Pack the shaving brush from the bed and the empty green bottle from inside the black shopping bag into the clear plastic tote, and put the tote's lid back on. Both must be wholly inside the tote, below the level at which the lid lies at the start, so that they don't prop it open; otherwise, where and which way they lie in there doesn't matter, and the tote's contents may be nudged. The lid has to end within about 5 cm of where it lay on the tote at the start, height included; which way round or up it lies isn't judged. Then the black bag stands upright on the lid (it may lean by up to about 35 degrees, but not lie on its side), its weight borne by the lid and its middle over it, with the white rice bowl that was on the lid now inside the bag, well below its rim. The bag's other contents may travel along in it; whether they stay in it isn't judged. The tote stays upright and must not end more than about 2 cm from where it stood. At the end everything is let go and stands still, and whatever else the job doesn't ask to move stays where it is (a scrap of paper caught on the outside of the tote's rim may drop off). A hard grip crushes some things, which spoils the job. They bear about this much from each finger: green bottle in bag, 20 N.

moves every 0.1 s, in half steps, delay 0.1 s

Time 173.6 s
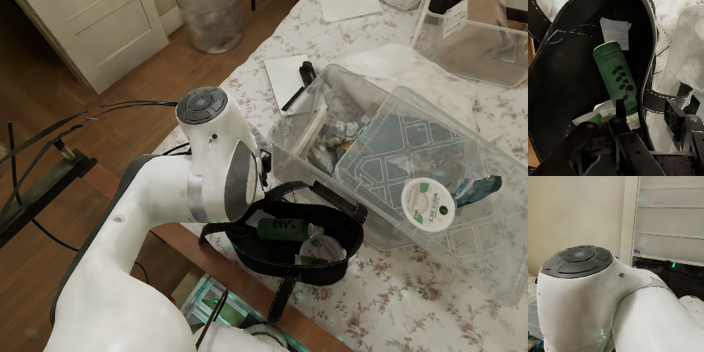C566 R500665313519598504552486585041e475566195

R505502493502506499500
R503502495
R503502495
R502500496
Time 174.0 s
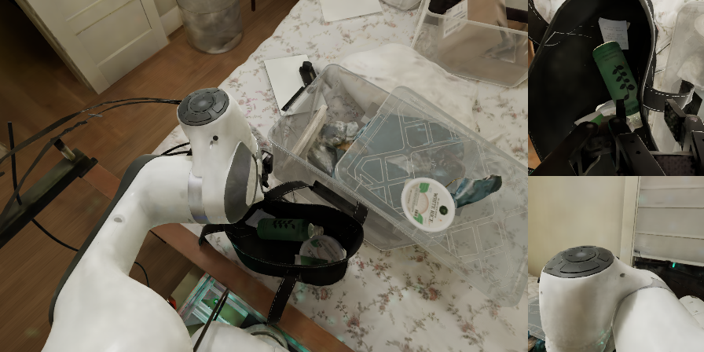C566 R500665312519598504554486583041e474567195

hold
hold
hold
hold
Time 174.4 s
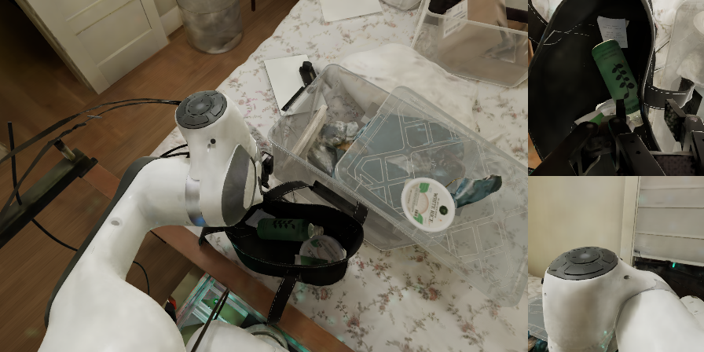C566 R500665312520598505555485582041e473568195

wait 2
R511520501491500505500
R521540503484500509500
R525560504484500509500
R524574506484498509500
R516576510490498506500
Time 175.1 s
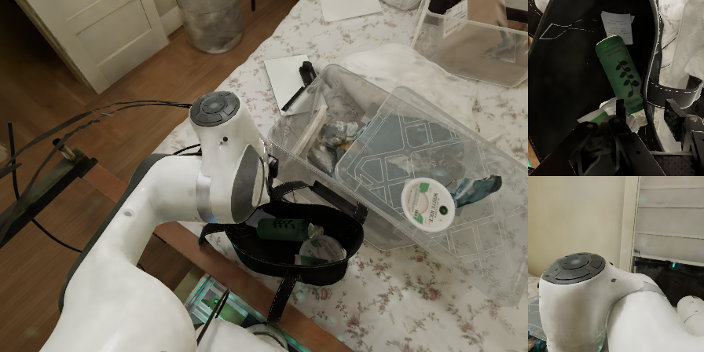C566 R503669311518598500557490582041e474566198

R512572508493496504500
R507550508496496501500
R504530505
R502514506
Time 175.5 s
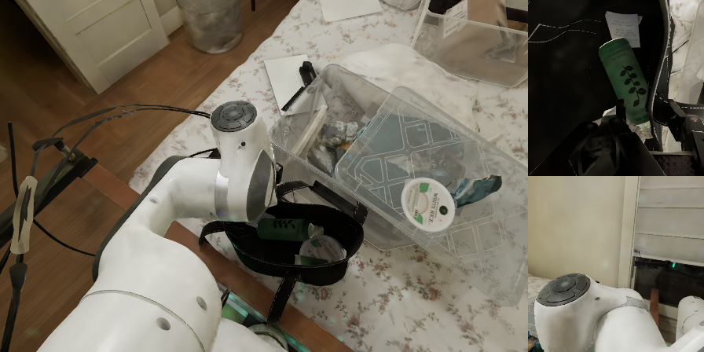C566 R505678311515599497557494582041e476563206

R502506506
R504504505
R504504505
R505504503
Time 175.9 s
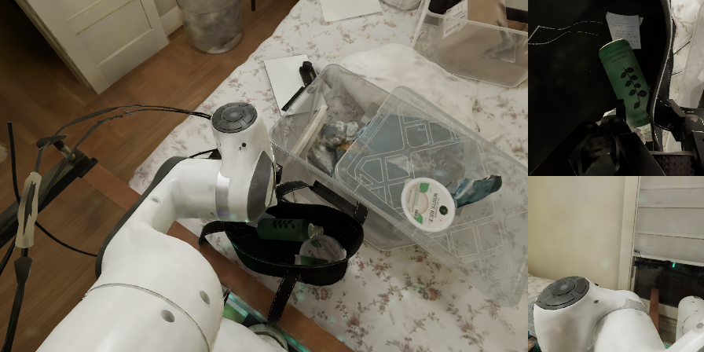C566 R505679312514599497557494582041e477562207

R503504503
hold
hold
hold
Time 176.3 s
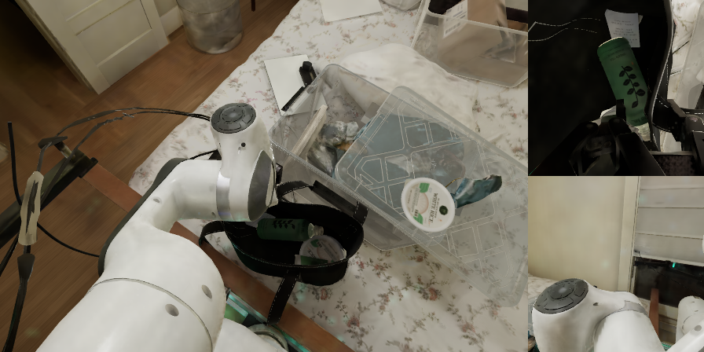C566 R505680312516599497555494583041e477562208

R500496503
R500496503
R500496503
R500496503
R498496501
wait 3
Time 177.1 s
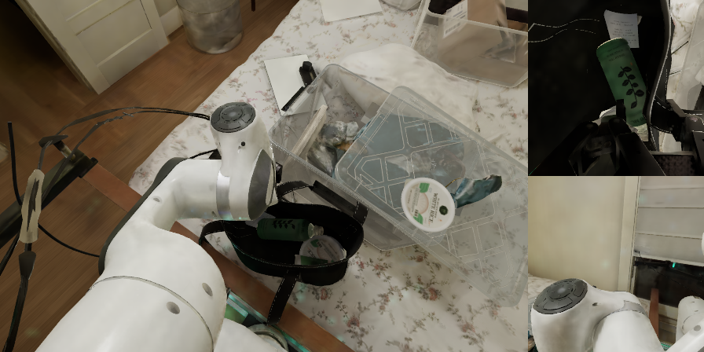C566 R505680312516599497555494583041e478562208

hold
R500500497500500500460
R500500497500500500460
R500500497500500500463
